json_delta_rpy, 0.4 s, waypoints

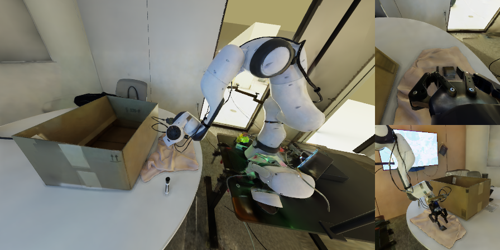R 532 -111 42, 1 -77 -64, -100 0 -1, 57. Camera 454 536 553, 4 -85 -53, -98 -13 14

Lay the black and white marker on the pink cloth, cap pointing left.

{"arm": {"position": {"x": -6.2, "y": 63.3, "z": 56.8}, "rotation": {"roll": 16.4, "pitch": 0.7, "yaw": 0.2}, "grip": 0.67}}
